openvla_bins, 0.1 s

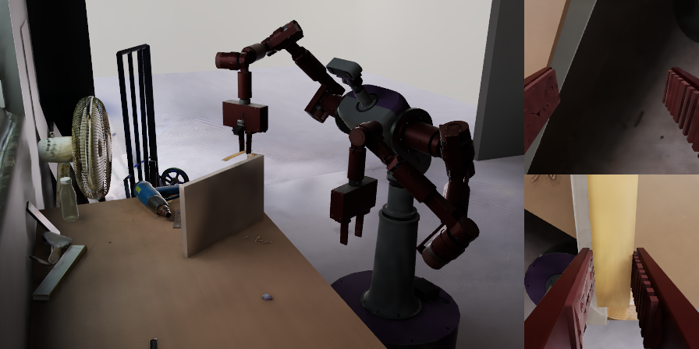R -57 -86 1864, 0 94 33, -79 -20 58, 20. L 256 176 1568, -1 94 34, 70 -24 68, 61. Base. Camera 832, 0 -94 -34

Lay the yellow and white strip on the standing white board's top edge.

131 133 127 128 128 128 24 128 128 128 128 128 128 167 128 128 128
